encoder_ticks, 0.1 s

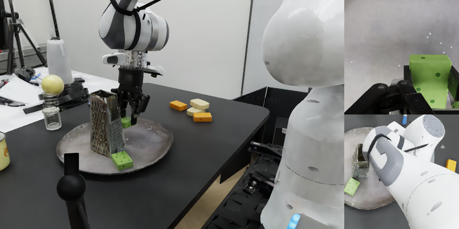R joints -31 28 16 -122 6 144 -115, 545 -126 68, -1 17 -99, -100 -5 0, 42. Camera -17 438 427, 52 -75 -40, -82 -57 1
1691,2363,2226,665,2120,3689,738,42

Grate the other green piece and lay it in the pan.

1706,2342,2202,637,2109,3708,808,3
